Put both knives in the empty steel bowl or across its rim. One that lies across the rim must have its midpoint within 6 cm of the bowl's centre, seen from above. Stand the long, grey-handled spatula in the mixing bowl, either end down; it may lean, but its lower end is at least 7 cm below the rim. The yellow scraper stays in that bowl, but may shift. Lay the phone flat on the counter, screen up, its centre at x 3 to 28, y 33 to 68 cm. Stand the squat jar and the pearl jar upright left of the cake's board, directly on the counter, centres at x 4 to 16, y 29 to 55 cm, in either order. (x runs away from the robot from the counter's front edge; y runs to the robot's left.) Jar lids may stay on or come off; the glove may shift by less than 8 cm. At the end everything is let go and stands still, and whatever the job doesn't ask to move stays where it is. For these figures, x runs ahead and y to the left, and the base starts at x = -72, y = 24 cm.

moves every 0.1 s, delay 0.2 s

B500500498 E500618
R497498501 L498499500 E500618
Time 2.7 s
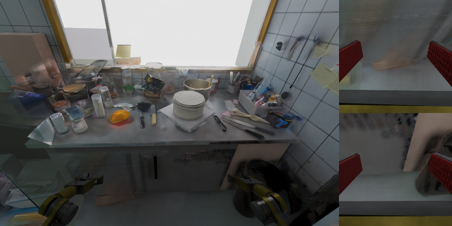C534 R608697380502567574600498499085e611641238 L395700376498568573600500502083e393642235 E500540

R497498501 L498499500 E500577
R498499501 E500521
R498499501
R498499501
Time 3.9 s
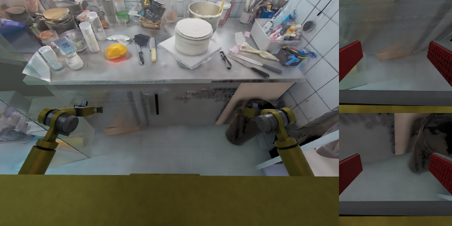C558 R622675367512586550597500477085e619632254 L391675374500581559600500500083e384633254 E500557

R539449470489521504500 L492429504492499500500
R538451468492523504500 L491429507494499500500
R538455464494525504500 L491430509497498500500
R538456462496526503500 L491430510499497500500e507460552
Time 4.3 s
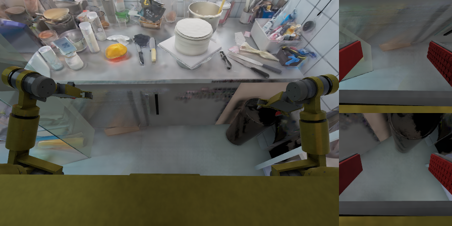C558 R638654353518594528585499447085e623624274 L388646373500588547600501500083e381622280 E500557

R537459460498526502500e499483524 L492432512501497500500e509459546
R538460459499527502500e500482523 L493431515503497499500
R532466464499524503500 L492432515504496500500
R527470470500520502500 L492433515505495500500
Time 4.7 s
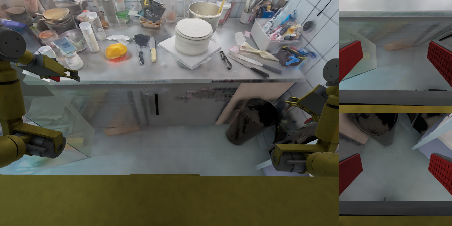C558 R654637335523596515558499419085e625616283 L384618378497588547600501504083e382606300 E500557

R519479480500514501500 L493443512505496500500
R512487488500509500500 L494452510504497500500
R505495495500504500500e493496508 L496467508502498500500
Re488499507 L497480505502499500500
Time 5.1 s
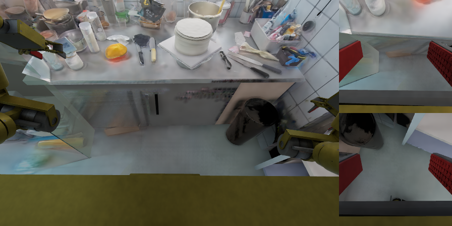C558 R663627325524597510539499408085e628611289 L381595383494586551599501510083e383590310 E500557

R498500501 L499491502e505494503
L500497500e505498502
hold
hold
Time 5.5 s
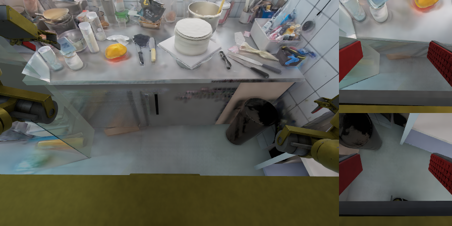C558 R663627324524597509537499407085e626610290 L381590384494585553599500511083e383586313 E500557

hold
B505499501
B510499503
B515498504
B518498504
B519497505
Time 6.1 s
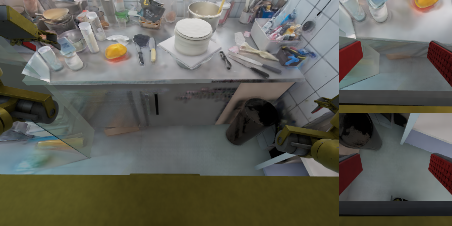C558 R663627326524597509537499407085e626610292 L380590385494585553599500512083e383586314 E500557

B519497506
B519497506
B519497506
B520497506
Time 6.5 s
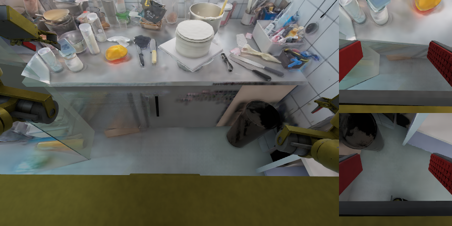C559 R667629325524597510539499408085e631612290 L384591378493585552599500514083e388587307 E500557

B520497506
B520497506
B519497506
B519497506
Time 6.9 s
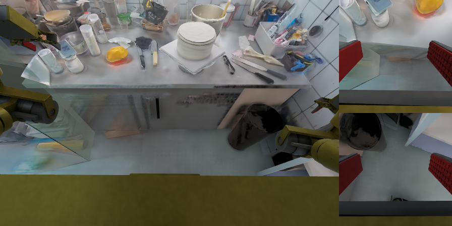C557 R664629325524597509536499407085e627612291 L383591388494585553599500510083e385587317 E500557

B519497505
B519497505
B519497506
B519498506
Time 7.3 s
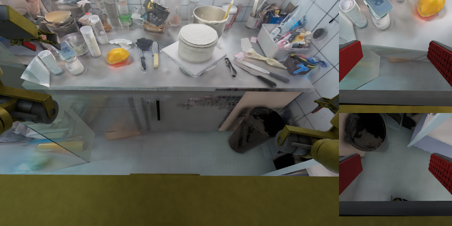C558 R660628322524597509538499407085e623611288 L377591380493585553599500512083e380587309 E500557

B519498506
B519498506
B519497506
B520497506
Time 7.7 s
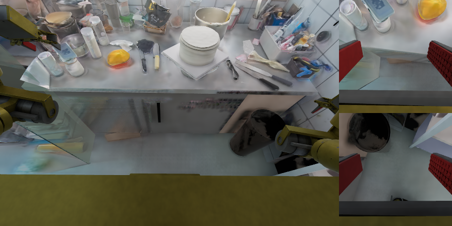C557 R664629325524597509537499407085e626612291 L382592386494585553599500511083e384588315 E500557

B520497506
B520497506
B519497506
B519497506
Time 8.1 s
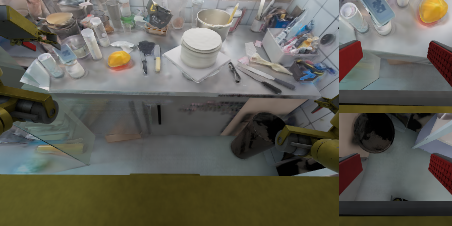C557 R665632327524597509539499408085e628615292 L381594382493585553599500513083e385590311 E500557

B519497505
B519497505
B519497506
B519497506
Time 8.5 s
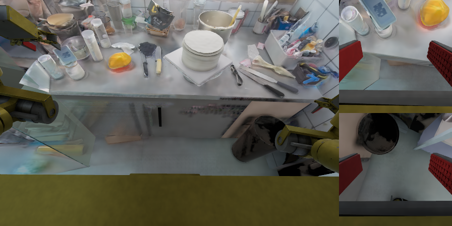C557 R665627334524597510539499408085e629610299 L381590387492585552599500514083e386586316 E500557

B519497506
B519497506
B519497506
B519497506
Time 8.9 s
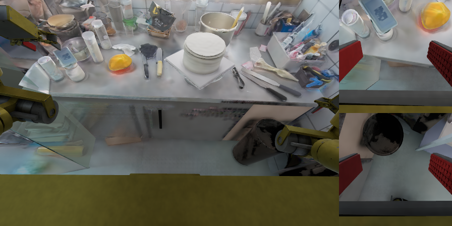C558 R661631325524597509538499407085e624615290 L379594383493585553599500512083e382590312 E500557

B519497506
B520497506
B520497505
B520497505
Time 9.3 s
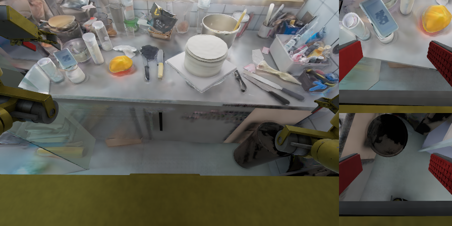C557 R666629331524597509537499407085e629612297 L384592390494585553599500511083e386588319 E500557

B519497506
B519497506
B519497506
B519497506
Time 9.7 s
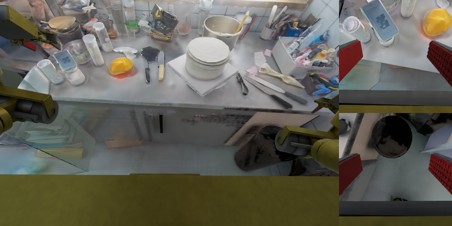C558 R663627322524597509537499407085e625610288 L380590382494585553599500512083e383586311 E500557

B519497506
B519497506
B519497506
B519497506
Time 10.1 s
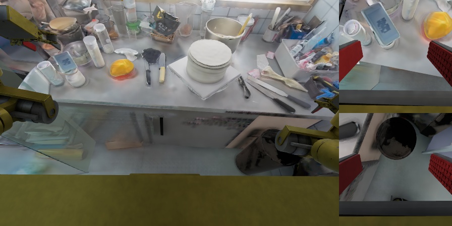C558 R668631325524597509538499408085e631614291 L384594382493585553599500513083e388590311 E500557

B519497506
B519497505
B519497505
B520497506
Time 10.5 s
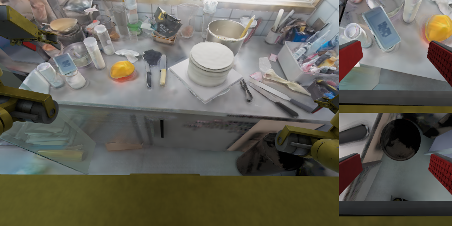C557 R665630327524597509537499407085e628613293 L382593386493585553599500512083e385589315 E500557

B520497506
B520497506
B519497506
B519498506
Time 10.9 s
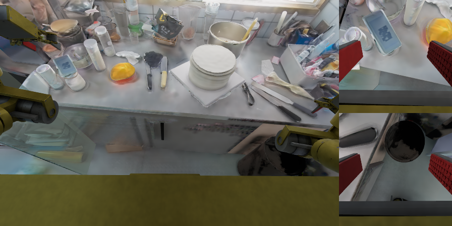C557 R665630328524597509537499407085e628613294 L382592387494585553599500512083e385588316 E500557

B519498506
B519498505
B519498505
B519498506
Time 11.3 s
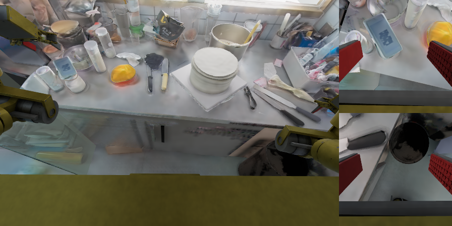C557 R662628327524597509538499408085e626611293 L379591383493585553599500513083e383587312 E500557

B519498506
B519498506
B520498506
B520499506
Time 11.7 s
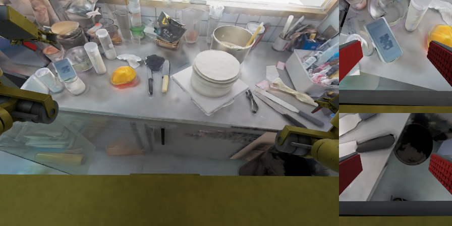C557 R665629326524597509538499408085e628612292 L382592383493585553599500512083e385588312 E500557

B520499506
B520499505
B519499506
B519498506
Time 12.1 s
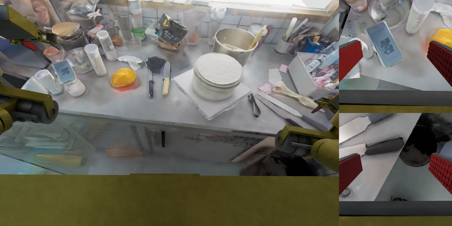C558 R664629327524597509538499408085e627612293 L381592384493585553599500512083e385588313 E500557

B519498506
B519498506
B519498506
B519499506
